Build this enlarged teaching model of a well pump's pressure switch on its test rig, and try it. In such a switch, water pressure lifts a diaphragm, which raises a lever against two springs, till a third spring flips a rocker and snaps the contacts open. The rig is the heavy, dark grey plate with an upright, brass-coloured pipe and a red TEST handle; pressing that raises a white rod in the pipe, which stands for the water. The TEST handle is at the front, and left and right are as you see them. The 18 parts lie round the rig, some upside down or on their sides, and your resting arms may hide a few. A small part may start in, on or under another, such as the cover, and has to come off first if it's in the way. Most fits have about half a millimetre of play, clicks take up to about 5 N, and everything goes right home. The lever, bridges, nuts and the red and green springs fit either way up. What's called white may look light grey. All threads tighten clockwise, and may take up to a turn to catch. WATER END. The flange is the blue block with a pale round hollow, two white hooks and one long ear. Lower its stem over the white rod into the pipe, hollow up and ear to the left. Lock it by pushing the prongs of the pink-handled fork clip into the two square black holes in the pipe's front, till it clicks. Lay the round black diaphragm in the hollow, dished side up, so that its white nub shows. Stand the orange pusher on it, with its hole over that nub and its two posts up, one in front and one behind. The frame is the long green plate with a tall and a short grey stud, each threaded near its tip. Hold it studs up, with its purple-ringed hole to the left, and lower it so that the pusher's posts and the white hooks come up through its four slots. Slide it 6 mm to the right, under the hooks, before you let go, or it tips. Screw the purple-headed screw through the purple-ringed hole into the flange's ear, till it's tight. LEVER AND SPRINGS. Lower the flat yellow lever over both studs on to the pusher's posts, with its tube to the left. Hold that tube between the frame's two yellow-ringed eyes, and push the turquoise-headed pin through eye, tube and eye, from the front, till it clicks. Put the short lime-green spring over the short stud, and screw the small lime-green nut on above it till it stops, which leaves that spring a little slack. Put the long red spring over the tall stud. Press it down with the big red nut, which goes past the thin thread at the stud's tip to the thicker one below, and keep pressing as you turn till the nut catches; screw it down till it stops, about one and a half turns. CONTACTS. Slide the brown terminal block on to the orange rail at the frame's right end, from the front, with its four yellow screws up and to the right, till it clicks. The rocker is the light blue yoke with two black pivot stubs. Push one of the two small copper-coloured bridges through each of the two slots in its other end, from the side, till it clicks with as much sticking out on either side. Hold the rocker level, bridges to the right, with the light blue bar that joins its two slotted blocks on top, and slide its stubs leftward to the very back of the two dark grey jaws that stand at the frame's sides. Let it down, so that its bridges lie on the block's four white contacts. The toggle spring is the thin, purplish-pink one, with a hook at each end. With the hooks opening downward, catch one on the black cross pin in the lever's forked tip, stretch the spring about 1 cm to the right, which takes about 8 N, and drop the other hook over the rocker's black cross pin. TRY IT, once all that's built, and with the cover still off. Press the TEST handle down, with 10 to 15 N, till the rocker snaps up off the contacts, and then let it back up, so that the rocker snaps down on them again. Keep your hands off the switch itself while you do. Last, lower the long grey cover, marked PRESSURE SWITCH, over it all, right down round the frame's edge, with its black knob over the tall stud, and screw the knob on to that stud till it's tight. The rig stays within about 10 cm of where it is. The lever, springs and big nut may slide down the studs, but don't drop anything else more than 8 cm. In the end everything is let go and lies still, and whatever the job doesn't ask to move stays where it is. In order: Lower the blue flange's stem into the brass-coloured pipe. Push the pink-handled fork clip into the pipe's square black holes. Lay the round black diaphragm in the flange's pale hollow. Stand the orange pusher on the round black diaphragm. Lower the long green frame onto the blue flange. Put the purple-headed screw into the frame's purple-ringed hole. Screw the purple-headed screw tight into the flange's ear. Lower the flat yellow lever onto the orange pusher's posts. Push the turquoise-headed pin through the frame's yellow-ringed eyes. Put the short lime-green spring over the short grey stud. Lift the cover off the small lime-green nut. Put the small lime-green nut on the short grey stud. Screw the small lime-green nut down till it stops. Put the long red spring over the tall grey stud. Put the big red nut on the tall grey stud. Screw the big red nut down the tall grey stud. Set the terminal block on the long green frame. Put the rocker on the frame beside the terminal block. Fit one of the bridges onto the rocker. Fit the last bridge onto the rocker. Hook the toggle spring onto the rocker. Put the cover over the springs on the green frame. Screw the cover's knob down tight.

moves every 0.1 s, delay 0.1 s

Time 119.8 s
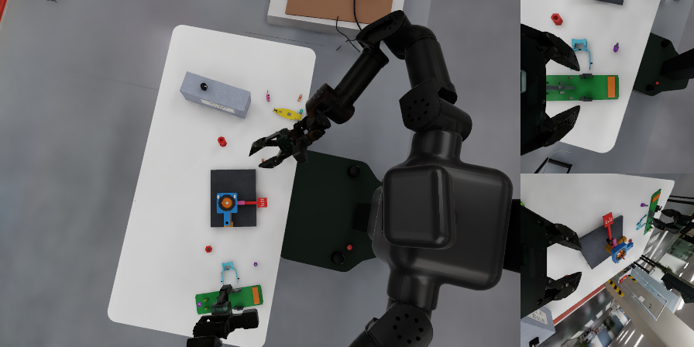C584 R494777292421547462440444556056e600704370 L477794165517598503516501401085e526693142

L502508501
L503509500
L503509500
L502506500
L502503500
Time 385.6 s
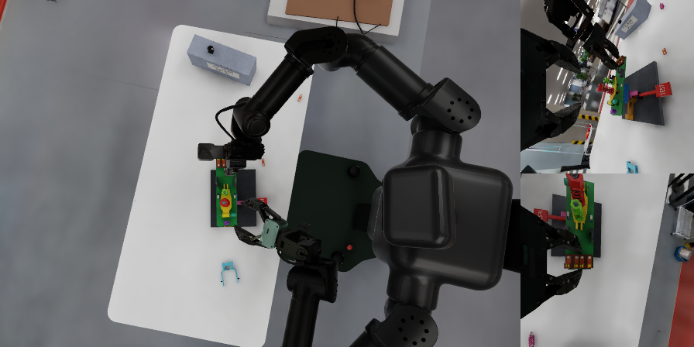C584 R470775290467595499496500600044e543678345 L480740246419546536477530408073e527692141

hold
R505486500499500501500 L499510489504497494500
R510471500497500501500 L497520478509495489500
R506477500 L498514483506497492500
R504485498492501503500 L499513484506496492500
R509487495485502504500 L498515483510495489500
R512486498483502504500 L498518479510493487500
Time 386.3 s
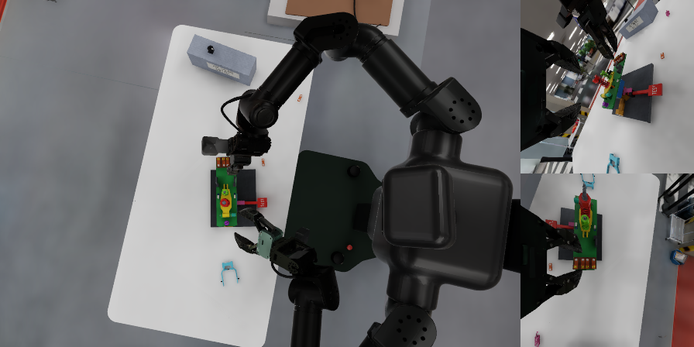C584 R474766290465593490497510599044e549676353 L478747238424553537489545412073e534691134

R515488495483501503500 L497515480510492487500
R517491495482501503500 L497513483511492488500
R519492494482501503500 L497512483511491488500
R521495495483501502500 L498513483510491488500
R521496493482501502500 L497511484510491488500
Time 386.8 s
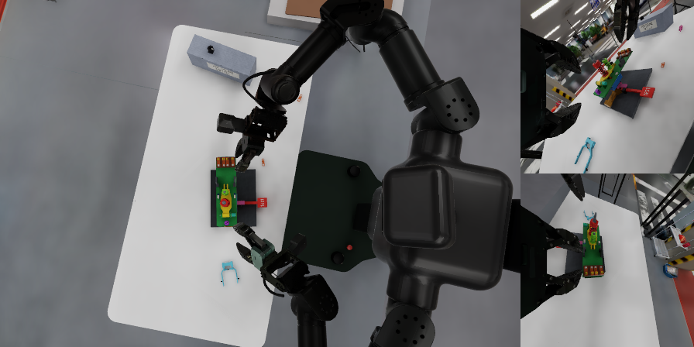C584 R481761287460584463497539592044e564678365 L477756229432562538512561421073e541688128

R521499494482501502500 L497511485510491488500
R522502495483501502500 L496510485509491489500
R522504495483500501500 L496511484508490489500
R524507495483500500500 L495510484508489488500
R521510496483500499500 L495510485509489488500
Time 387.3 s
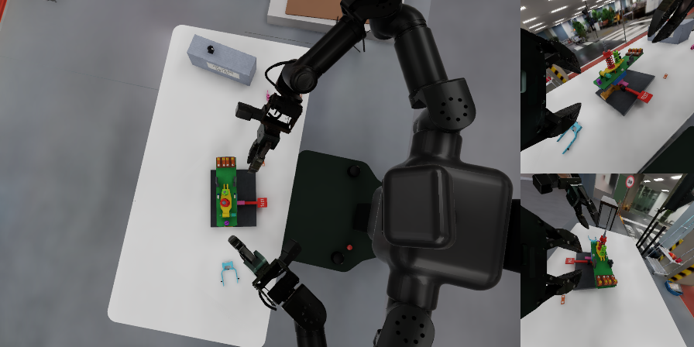C584 R492759283457563436495570572044e580683372 L477764220442571538542567439073e547685124

R521513496482499499500 L494509485508490489500
R518517499483499499500 L494510484507490489500
R517520500484499498500 L493509484507489489500
R513522499483499498500 L493509484507488488500
R510525499483498498500 L493509485506489488500
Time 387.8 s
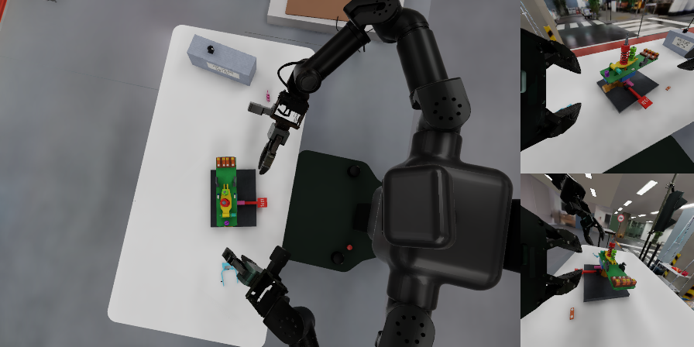C584 R502765280460538417494590544044e584689372 L477771212452579539568561461073e549683123

R506519501492499498500 L493509484505489489500
R502510502 L493509484505488488500
L493510484505488488500
L493510484505489488500
L494512483504489487500
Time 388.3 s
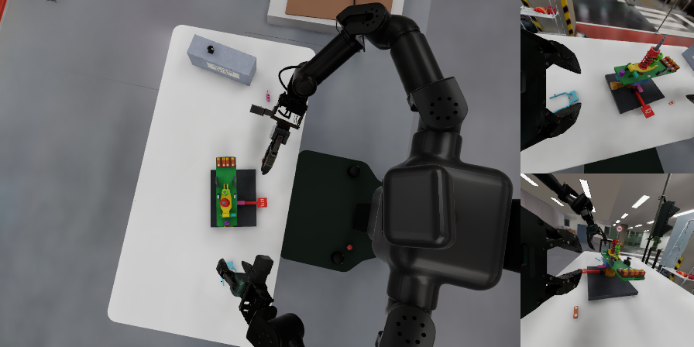C584 R504770280462530412496594534044e581694370 L475776205462584538586547481073e549682122

L493512482503489487500
L493512483502489487500
L493513482502489486500
L494513483501490487500
L493511483500491489500
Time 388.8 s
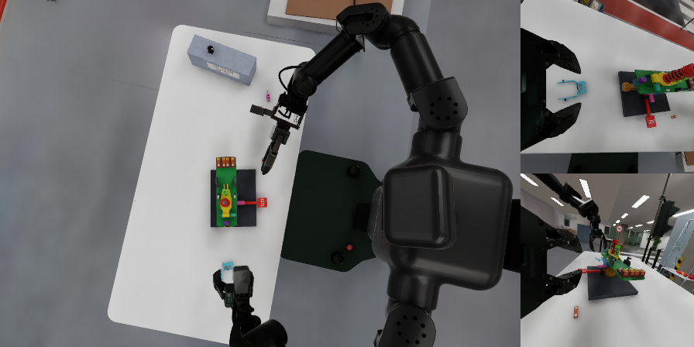C584 R504770280462530412496594534044e581694370 L474785195479590537598521504073e546683124

L495508488500493491500e494508505
L495507490500495494500e496508504
L498508493500497494500
L499506493500498495500
L498504495500498496500
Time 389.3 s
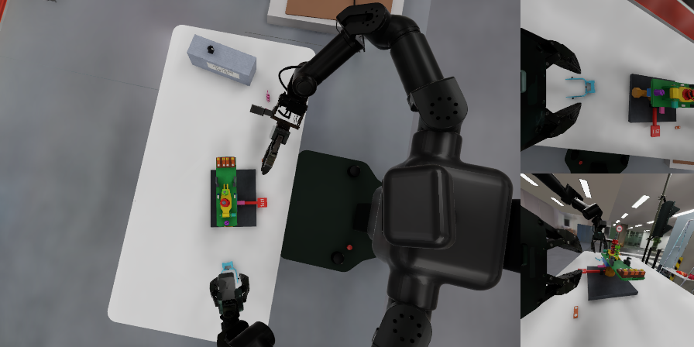C584 R504770280462530412496594534044e581694370 L473789189489593536599507514073e542686127

L498504495500498496500
L498504496500498496500
L498504495500497496500
L498503497499498498500
L498501499
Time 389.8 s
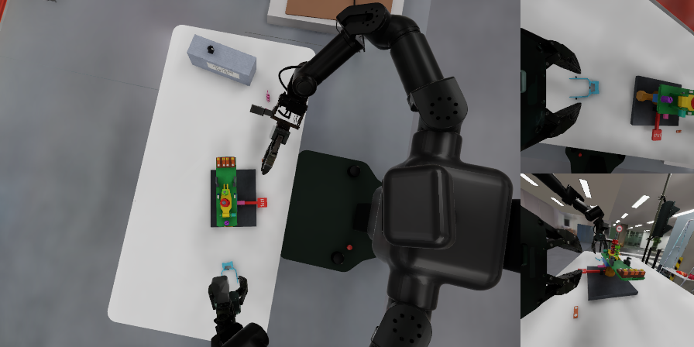C584 R504770280462530412496594534044e581694370 L473791186494593535598500518073e540687128

hold
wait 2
L499505503
L499510505501500499500
L501512505
L502511502
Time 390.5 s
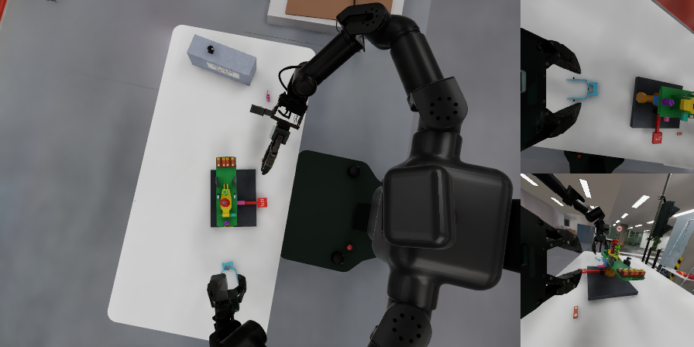C584 R504770280462530412496594534044e581694370 L471793187494593536598500518073e539688129

L502509502
L502508502
L502509502
L502509502
L502508502
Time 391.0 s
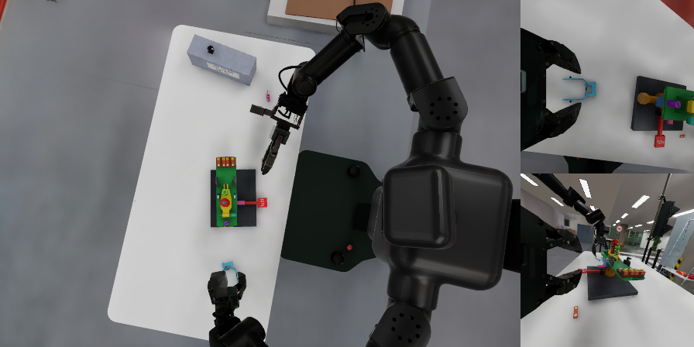C584 R504770280462530412496594534044e581694370 L471797189494593536598499518073e537690131

L502505501
L502503500
L502503499
L502503499
L502502500
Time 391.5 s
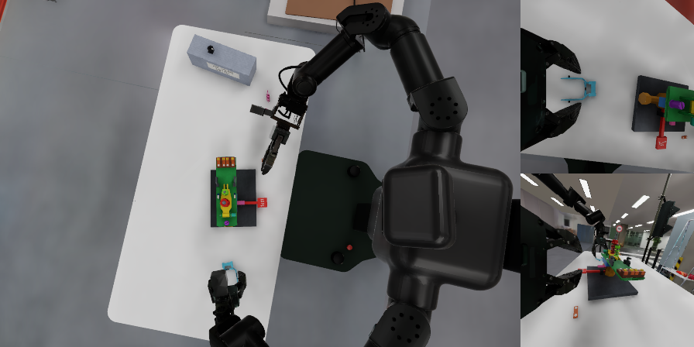C584 R504770280462530412496594534044e581694370 L471798189495593536598499518073e537690132

hold
hold
L501500500500500500460
L500500500501500500460
L501500500501500500460
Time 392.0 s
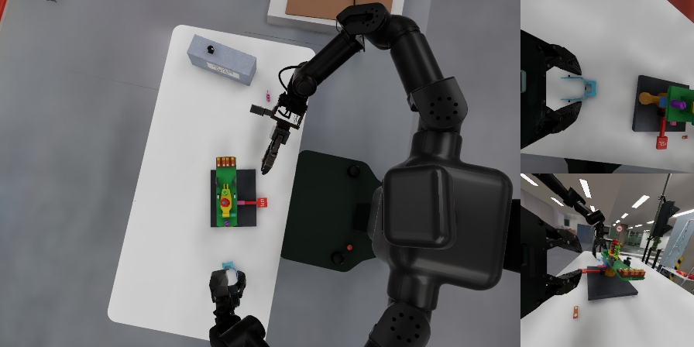C584 R504770280462530412496594534044e581694370 L472799189495593536598499518062e537690131

L501500498500500500460
L500500498500500500460
L500500500500500500460
hold
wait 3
R500503503504496505482 L508488504503500500490
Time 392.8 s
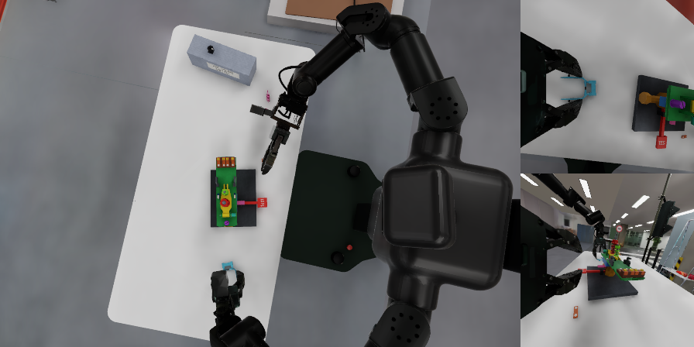C584 R504770280462530412496594534044e581694370 L472799189495593536598499518057e538690131

R500506506509493509482 L515475508507500500490
R499503504507495507486 L508478506505500501490
R500502503506495506494 L511484511508500502490
R502504504507494507500 L521485520513499502490
R500503504507494507500 L525489516512499501490
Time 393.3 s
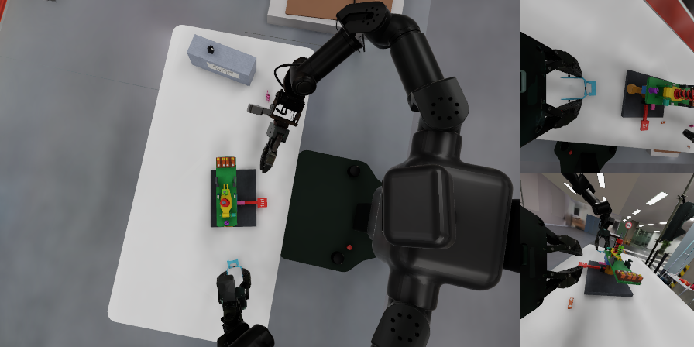C584 R503773283466536413480588544027e581692370 L479790194494588548598497518057e544686126

R501504504507493507500 L524489520512500500490
R501505504507493508500 L524488523513499500490
R501505504506493507500 L522489523512499500490
R502505503506493506500 L521490524512500500490
R500505504507493507500 L519489528513500500490
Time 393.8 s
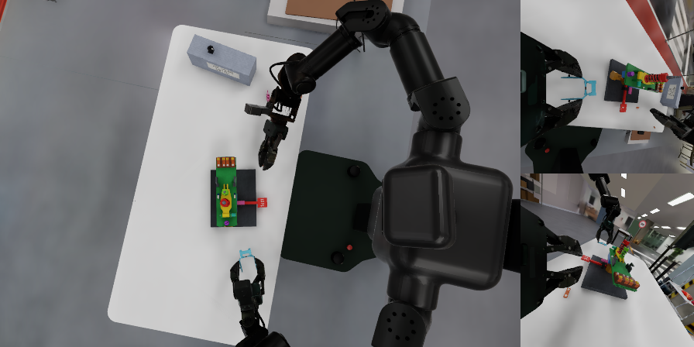C584 R504775285471543414463577551026e580691370 L490784206492574566598494519057e551684122

R500504504507492507500 L519490528512499500490
R501504504506492507500 L516490529512499500490
R500505504506492507500 L515490531512500499490
R501506504506492506500 L514490533511500500490
R500502501504495504500 L509494522507500500490
